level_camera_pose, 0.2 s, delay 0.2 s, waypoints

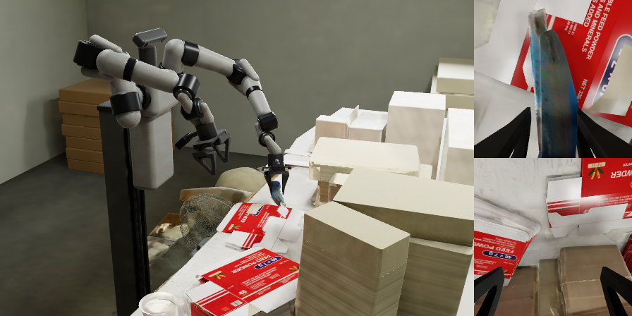R -54 567 1496, 30 95 -2, 37 -10 92, 85. L 143 775 1776, 4 94 -35, -100 3 -3, 38. Camera 841, 0 34 94, 100 0 0
R487642624530595498537490592085 L536694694504594465400503497038

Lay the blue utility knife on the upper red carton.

R487642624530595498537490592086 L525692663496592460401501512000
